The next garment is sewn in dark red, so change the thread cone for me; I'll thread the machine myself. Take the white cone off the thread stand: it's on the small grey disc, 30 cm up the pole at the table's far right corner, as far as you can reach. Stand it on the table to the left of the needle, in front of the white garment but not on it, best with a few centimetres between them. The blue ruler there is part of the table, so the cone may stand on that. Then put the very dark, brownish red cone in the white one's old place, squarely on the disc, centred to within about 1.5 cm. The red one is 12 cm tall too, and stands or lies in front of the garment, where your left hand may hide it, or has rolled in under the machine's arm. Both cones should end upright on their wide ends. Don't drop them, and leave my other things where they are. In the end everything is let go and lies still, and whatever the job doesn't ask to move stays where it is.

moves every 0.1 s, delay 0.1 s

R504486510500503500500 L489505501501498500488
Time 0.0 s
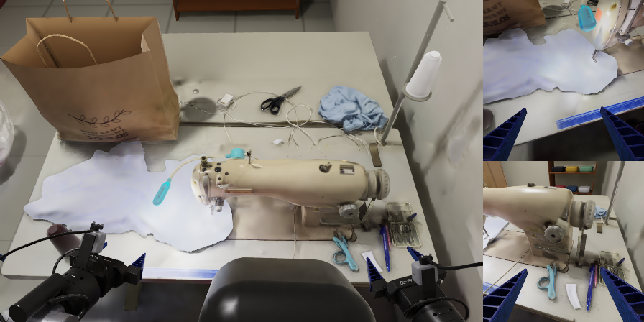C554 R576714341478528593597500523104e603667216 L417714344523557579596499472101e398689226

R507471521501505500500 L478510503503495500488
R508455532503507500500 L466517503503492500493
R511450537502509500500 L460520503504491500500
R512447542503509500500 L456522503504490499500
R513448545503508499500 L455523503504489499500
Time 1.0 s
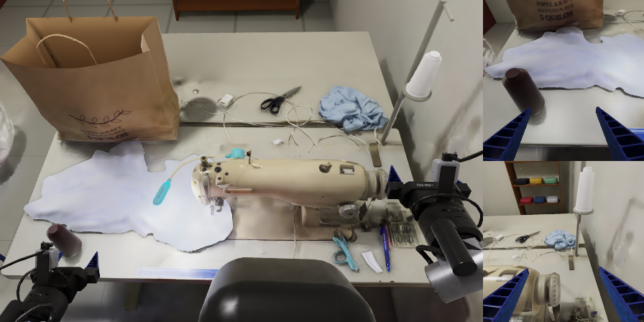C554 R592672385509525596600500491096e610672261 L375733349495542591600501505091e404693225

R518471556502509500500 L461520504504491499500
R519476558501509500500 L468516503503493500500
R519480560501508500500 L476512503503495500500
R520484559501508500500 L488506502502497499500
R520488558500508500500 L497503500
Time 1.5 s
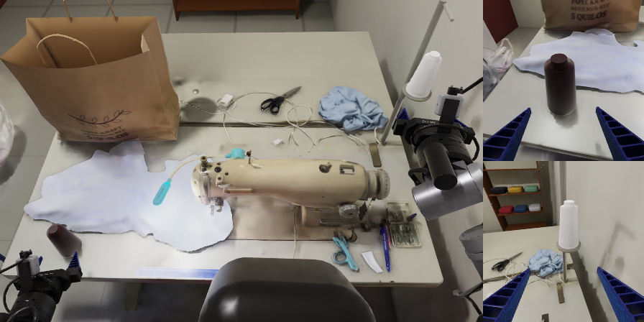C554 R602661415524523594597499476096e603666289 L363739350487537592599499515091e403694229

R516493548500506500500
R513496538500505501500
R508500520500503501500
R502499505
hold
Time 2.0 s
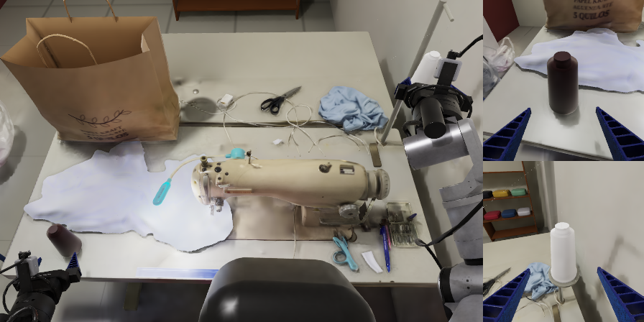C554 R606659428529523593595500470096e593661304 L363739350487537592599499515091e403695232

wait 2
R503503513 L498507511
R506506526 L496514522
R508507530500500500481 L495516526499500500493
R509507529499501500481 L494516527499500500494
R509508526499501500490 L494513525
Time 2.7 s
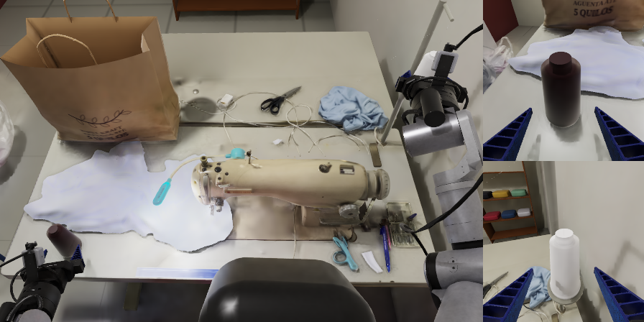C554 R609662441529522593596499471078e585656310 L361745362487537592599500514085e401697240

R508506524 L495511523
R507505512500501501460 L496506512500499500460
R503502502500501501460 L498502503500500500460e495497503
R501501500500500500460 L499502499500500500460e495496499
R501500500500500500460 L498502498499500500460
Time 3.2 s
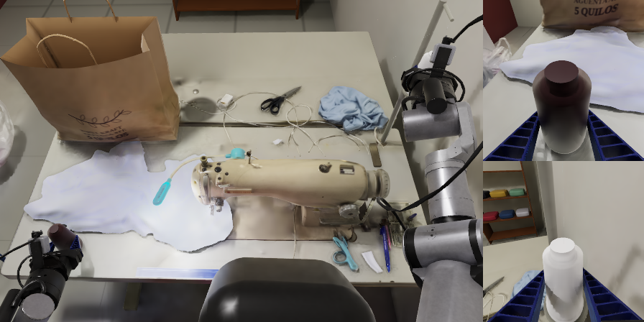C554 R611663446529522593596500470049e578649316 L361747367487537592599499514059e400698247

R501500500499500500460 L498502497499500500460
R501501500499500500460 L498502497499500500460
L499502498
L500502499
L500502499
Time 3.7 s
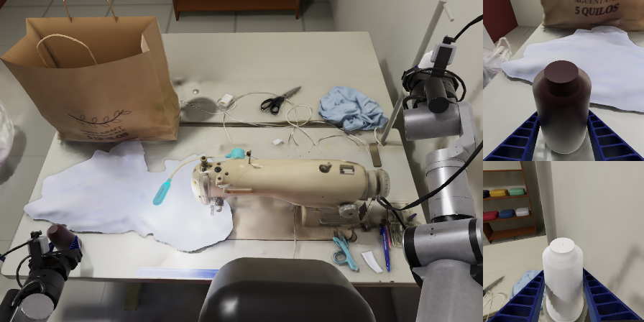C554 R611663446529523593596500470049e578649315 L360747367487537592599499514059e399697247

L500502499
L500502499
L500502499
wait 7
R494490493500499500490 L500496498
R490481485500497500490 L500491497
R482479481502494500490 L502485497
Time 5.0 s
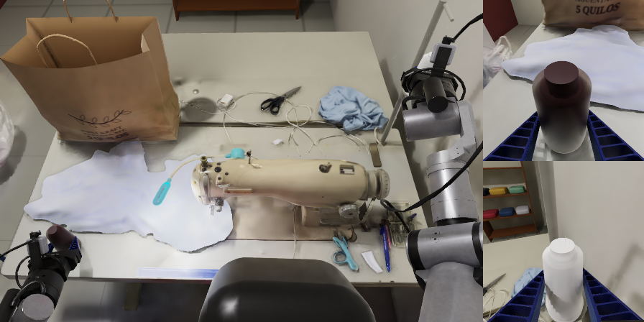C554 R608661441526525593596500473049e584653311 L360746365487539591599499515059e398696245

R474482480502493500490 L505479499502502501490
R462490474501490499490 L507476501502504501490
R455490469502488500490 L508477500502504501490
R450491465502487500490 L510478500502504501490
R447491463502487499490 L511480500501505500490
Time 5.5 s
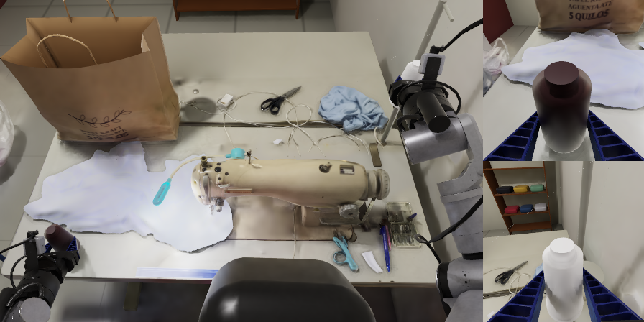C554 R587658426508525597600500492049e595662300 L365739362493539592600499509059e396693240

R447491462502487499490 L512479501502506501490
R447492462502487500490 L513479500502506501490
R448493462502487500490 L516481499502507500490
R447495462502486500490 L518478499502508500490
R447496462502486500490 L520478498501509500490
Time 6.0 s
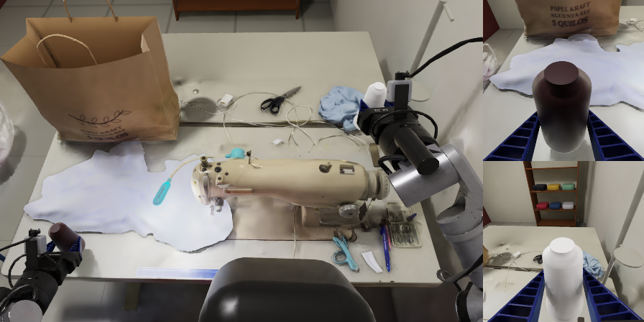C554 R561658408487524596599501514049e601667292 L372733360503539592600499498059e394690236

R448498462502486500490 L521477498502510501490
R448500462501486500490 L522477498502510501490
R448502463501486500490 L522477498502509500490
R447505463502486500490 L522476498502510500490
R446509462501485500490 L522478497502510501490
